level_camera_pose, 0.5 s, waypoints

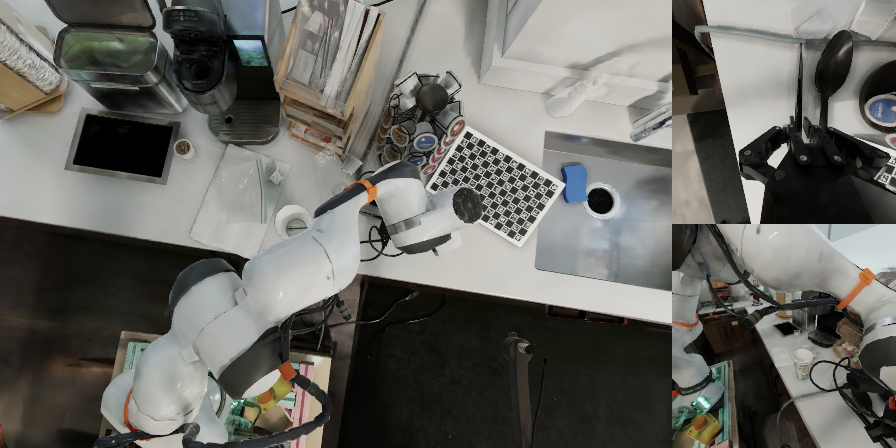R 177 1086 184, -19 98 6, 31 1 95, 21. Camera 1127, 0 99 17, 100 0 0
R544771296481598506531501595021

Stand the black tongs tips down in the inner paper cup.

R539734297516599497529498596000
